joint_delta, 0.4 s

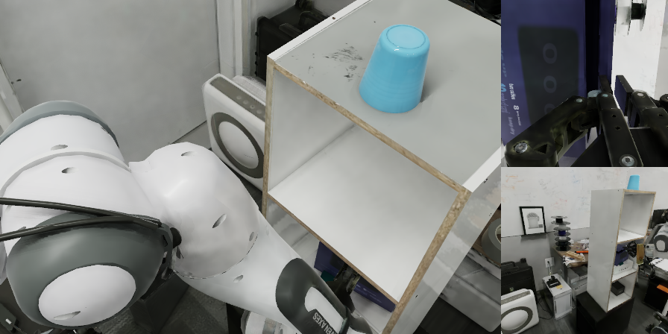R joints -9 38 -15 -124 143 112 -71, 662 -157 -99, 95 21 -22, 22 2 97, 12. Camera 197 -353 745, 43 46 -78, 73 -68 0

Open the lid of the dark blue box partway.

R498524506526515482480499
